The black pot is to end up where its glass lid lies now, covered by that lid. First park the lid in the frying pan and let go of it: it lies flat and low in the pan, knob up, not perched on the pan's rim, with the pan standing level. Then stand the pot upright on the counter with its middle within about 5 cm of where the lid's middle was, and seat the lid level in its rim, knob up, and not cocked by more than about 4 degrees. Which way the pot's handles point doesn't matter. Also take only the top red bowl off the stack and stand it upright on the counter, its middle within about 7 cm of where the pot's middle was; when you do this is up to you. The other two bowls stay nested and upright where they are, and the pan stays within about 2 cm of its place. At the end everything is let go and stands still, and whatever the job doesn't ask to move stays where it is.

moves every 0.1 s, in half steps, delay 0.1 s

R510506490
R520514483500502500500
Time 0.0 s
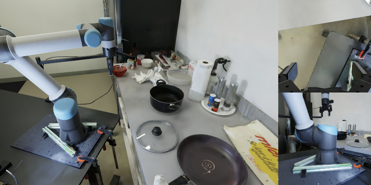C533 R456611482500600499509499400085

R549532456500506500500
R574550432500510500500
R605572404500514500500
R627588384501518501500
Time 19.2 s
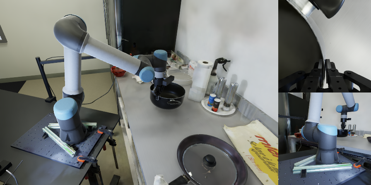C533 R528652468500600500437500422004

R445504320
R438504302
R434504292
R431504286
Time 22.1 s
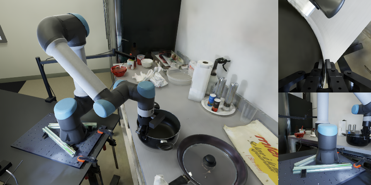C533 R507663398500600500437500422004

R500498500500500500530
R500498500500500500530
R500498500500500500530
R501484499500500500516
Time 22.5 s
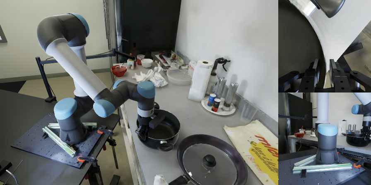C533 R507663398499600500437500422032

R501472499
R510444496
R517420494499498499500
R551414483499490499505
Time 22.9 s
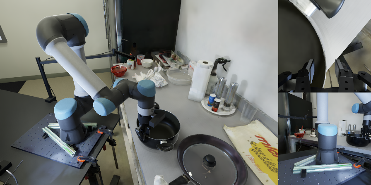C533 R507659398499600501437500422034

R581414473499484499505
R627440460501472499512
R665466448500464500512
R694488439500458500514
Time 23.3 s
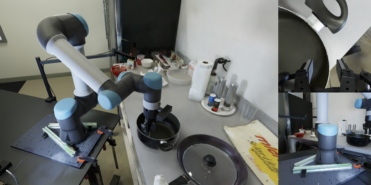C533 R518649394500600500444500417039

R711504433500456500513
R721514432500454500514
R725520431500454500513
R726522429500452500514
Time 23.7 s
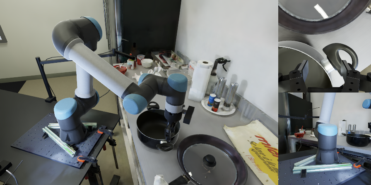C533 R543649386500600500460500409052

R726524429500452500513
R714522433500454500512
R699522439500458500511
R658518452501466501507
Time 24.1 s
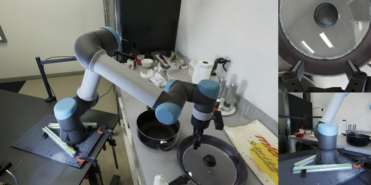C533 R570651377500600500478500402066

R623516465501474501507
R579512477501484501500
R548510489500490500500
R525508494
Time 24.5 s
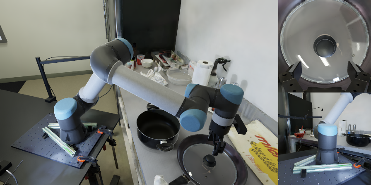C533 R584652373499600500488500401072

R513506499
R507506501
R504506501
R503504503
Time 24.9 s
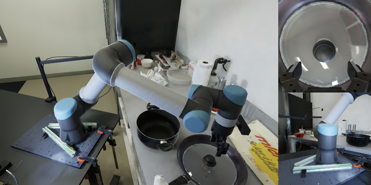C533 R585653372500600500489500401072

R501504501
hold
hold
hold
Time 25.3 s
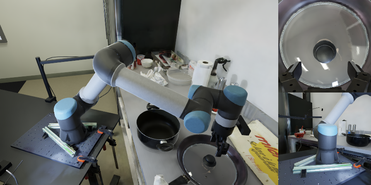C533 R585653373500600500489500401072

hold
R500510500
R500520500
R497548500501500501495
R497570500501500501495
R497586500501500501492
R497596500
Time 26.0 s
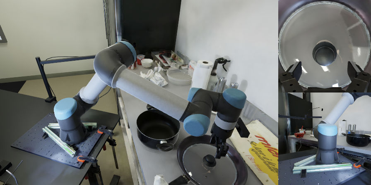C533 R585659373500600500489500401067

R497590500
R497582500
R497564500
R499548499
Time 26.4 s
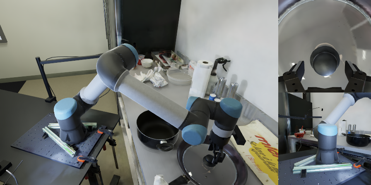C533 R585669373499600500489500401064

R499532499
R499520499
R499510499500500500460
R497502500500500500460
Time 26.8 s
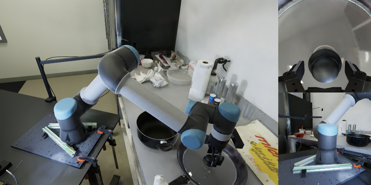C533 R585673373499600500489500401064

R497500500500500500460
hold
R499498499500500500460
R499496499500500500460
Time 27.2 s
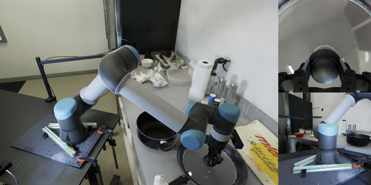C533 R585673373499600500490500401042

R499496499500500500460
R499496499500500500460
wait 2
R499482499
R499468499
R499424499
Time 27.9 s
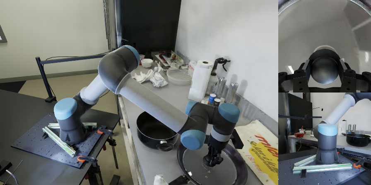C533 R585673373499600500490500401042

R501382499
R501340499
R501310499
R483322514500494497490
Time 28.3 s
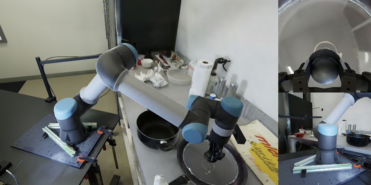C533 R585661373498600501490500401042

R465342530500486497490
R426384559500472497490
R395422588500458497490
R363452615499446499490
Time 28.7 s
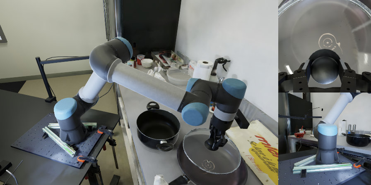C533 R580645377499600501497501400042

R340472634499438499490
R326482646499434499490
R319488650499430499490
R316490653499428499490
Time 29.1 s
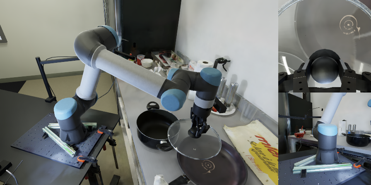C533 R561642393499600501522501403042

R313492653500428497490
R325494644500432497490
R336494636500436497490
R368494609499448499490
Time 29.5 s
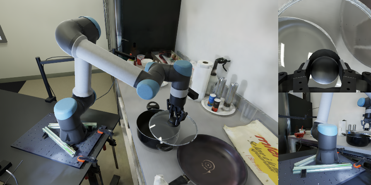C533 R539642411499600500550501413042

R398494585499460499490
R434494555499474499490
R462494533499484499490
R480492517499492499490
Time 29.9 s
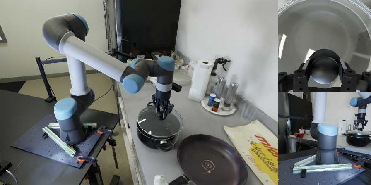C533 R527642421499600500563501422042

R492492508
R496492504
R499492501
R499492501
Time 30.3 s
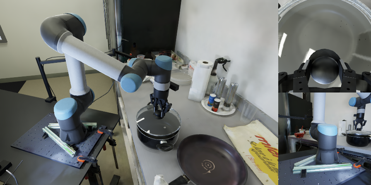C533 R526642422499600500564501423042

R500494500
hold
hold
hold
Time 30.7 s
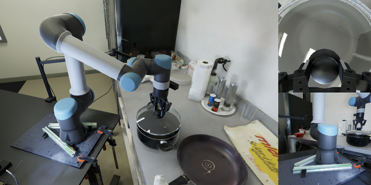C533 R526641422499600500564500423042

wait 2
R500506500
R500510500
R503520500497500506490
R503532500494500508490
R501536501493500510490
R503536503493500510490
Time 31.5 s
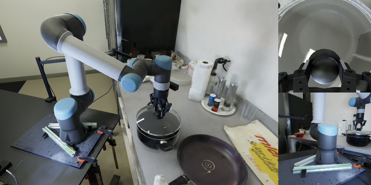C533 R526644422497600498564500423042

R506528503493500507490
R507520504496500504490
R511514506
R513508507
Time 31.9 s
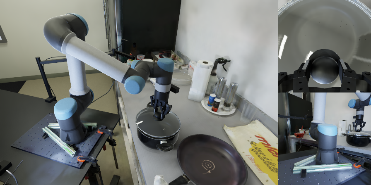C533 R526647422494600496564500423042

R510508504501500499490
R507508504503500497490
R504512501506500494490
R500516500508502492490
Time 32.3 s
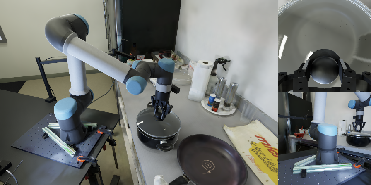C533 R527647423495600496564500423042

R499516499508502492490
R497514497507502490490
R497510497504500493490
R499506499
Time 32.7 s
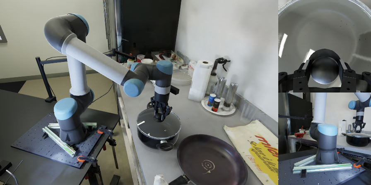C533 R527649423498600499564500423042

R499504499
hold
hold
hold
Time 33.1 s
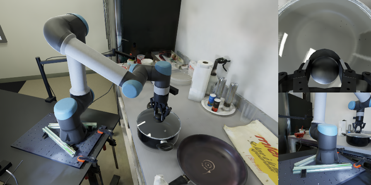C533 R527650423500600500564500423042

hold
hold
hold
hold
R500500500501500501522
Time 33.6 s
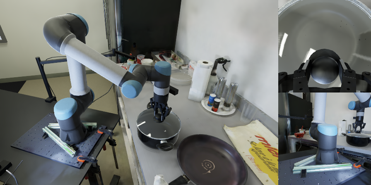C533 R527650422500600500564500423042

R500500500501500501522
R500500500501500501522
R500500500500500500522
R500488500500500500517
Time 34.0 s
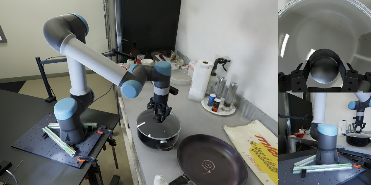C533 R527649422500600500564500423063

R503478500
R499460507501498499500
R494444514503496497500
R482446541508488492500
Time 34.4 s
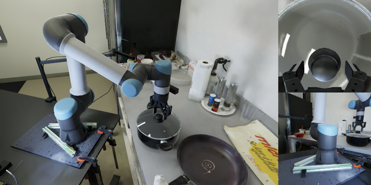C533 R527647423500600501564501423065

R470452566514482489500
R451474606523468480500
R435492641531458475500
R419508671537450469495
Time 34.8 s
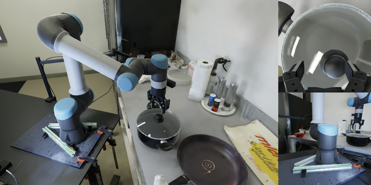C533 R523642431505600508571502429065

R408518694542444466495
R402522705545440463494
R398524712547438462490
R395526715548436460500
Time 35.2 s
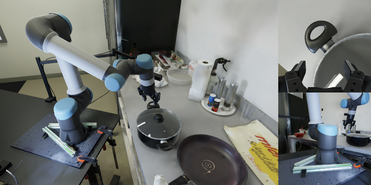C533 R513644454515595527585502448060

R394526716548436460500
R391526716548436460500
R390524715548436460500
R388524716548436460500
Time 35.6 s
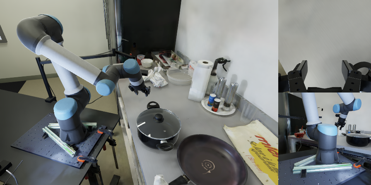C533 R501647480519584550596495472055

R387524715548436460500
R387524715548438463500
R385526714545440466500
R383526714542442475494
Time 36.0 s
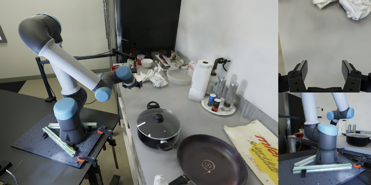C533 R488650506516569571598482495055

R383526714538446479494
R381528712534450489491
R381528712530452496491
R383528711527454499493
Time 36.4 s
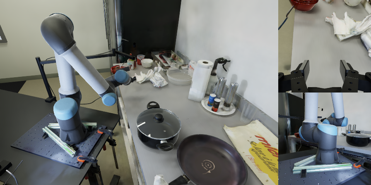C533 R476652531504556583596474513049

R384528712524456501494
R384530712523456503494
R384530712524456504494
R384530709523458506494
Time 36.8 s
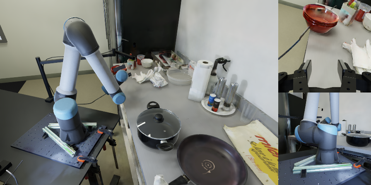C533 R463655557488548587592472528042

R387530706521458504494
R397526685518462504495
R407524664517466503495
R426520627514474503500
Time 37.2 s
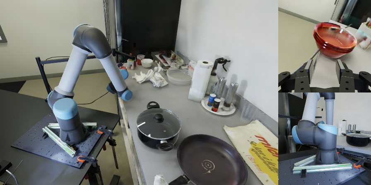C533 R451658580473540588587470540036

R443516596511480503500
R462510561507488501500
R476508535504492501500
R484504518
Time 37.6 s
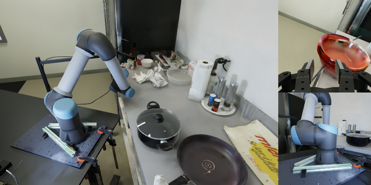C533 R445660591466535587584469545035

R492504508
R493504504
R496504501
R496502501
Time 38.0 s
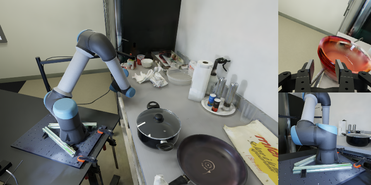C533 R444660592465535587583469546035

hold
hold
hold
hold
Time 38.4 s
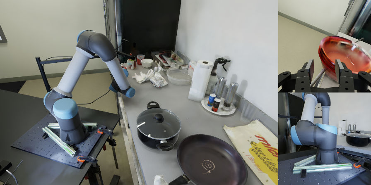C533 R443660592465535587583469546035

hold
R496500507
R493502516
R480502540
R469504562
R455506588
R443508607
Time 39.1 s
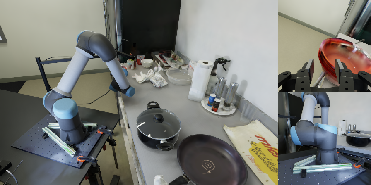C533 R441661597465535587583469546035

R443508607501500501500
R448510600
R459514578
R470518558
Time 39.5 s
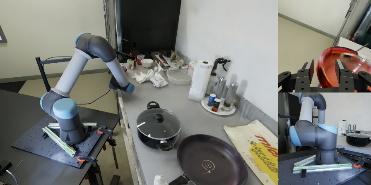C533 R434662610464534587583470546035

R480522540
R487526527
R493524518
R496520513
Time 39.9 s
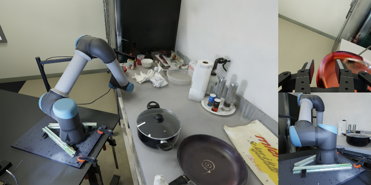C533 R432664615464534587583470546035

R499514507
R499510504
R500504503500500500465
R501502501500500500465
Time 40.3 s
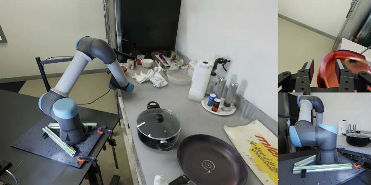C533 R431666615464534587583470546035

R501500501500500500465
hold
R500500500500500500481
R500500500500500500495
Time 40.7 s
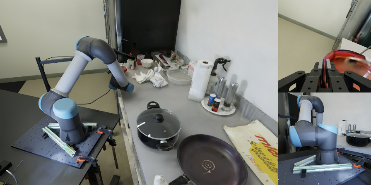C533 R431666616464534587583470546003

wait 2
R500494500
R500486500501500501497
R500466500506500503497
R500444500510500504497
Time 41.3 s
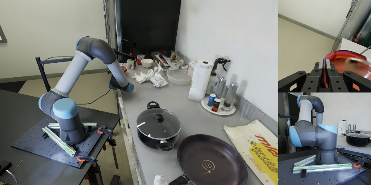C533 R431665616464534587583470546003

R500424500513500504497
R503412500516500504497
R503418500514500503497
R503430500511500503497
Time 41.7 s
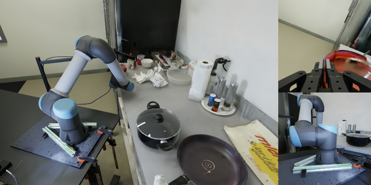C533 R431658616463529588584470545003

R503448500507500501497
R503464500
R503476500
R503482500
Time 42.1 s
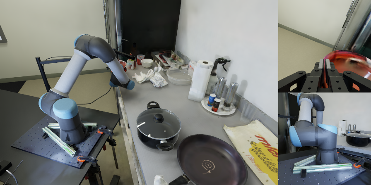C533 R431653616463527589584469544003

R503486500
R503490500
R503492500
hold
